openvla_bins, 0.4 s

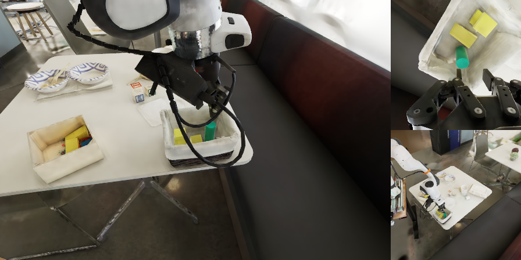R 27 -54 473, 14 57 81, -73 -50 47, 43. Camera 408, 2 -72 -69

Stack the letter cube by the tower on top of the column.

86 80 180 114 128 142 171
